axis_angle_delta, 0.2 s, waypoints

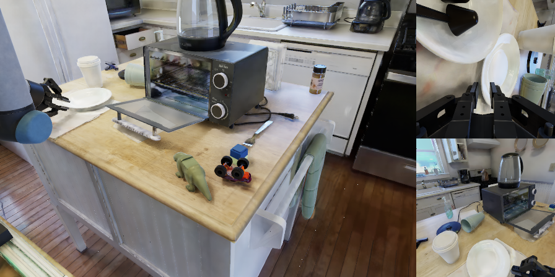R 415 273 50, 76 20 -62, 59 17 79, 18. Camera 2 -557 419, 70 45 -55, 53 -85 -2

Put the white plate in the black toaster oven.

position: 0.0 0.2 0.0; rotation: 0.40 0.31 0.86 0.4; gripper: 1.8
